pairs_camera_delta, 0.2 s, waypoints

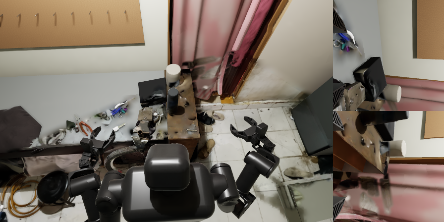R 405 53 1058, -44 -60 67, 88 -42 21, 94. L -340 103 1039, 24 -70 67, 97 20 -14, 78. Camera 1175, 0 -49 -87

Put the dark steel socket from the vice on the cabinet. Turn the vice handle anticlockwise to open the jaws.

R: position x=-17 y=+2 z=-1 rotation rx=-0.1 ry=-1.2 rz=-2.1 | L: position x=+1 y=+11 z=+6 rotation rx=-0.6 ry=+0.3 rz=+0.4 grip=+1
